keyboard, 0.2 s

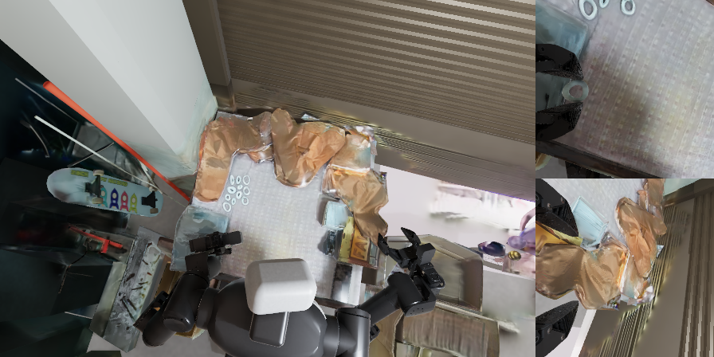R 497 1142 134, -20 57 80, 97 2 23, 92. L -165 1267 84, 27 96 5, 17 0 -98, 33. Camera 1368, 0 96 29, 100 0 0

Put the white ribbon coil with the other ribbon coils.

L> f10 w12 x11
